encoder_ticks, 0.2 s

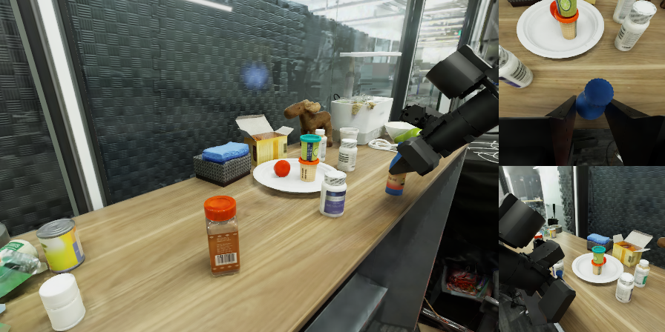R joints -1 82 43 -10 0 0, 365 -5 76, 65 -1 -76, -1 -100 0, 28. Camera 214 554 277, 68 -64 -36, -69 -72 -2
2042,2980,2533,1929,2052,2048,28

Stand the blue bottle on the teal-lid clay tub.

2040,2961,2554,1893,2048,2049,20
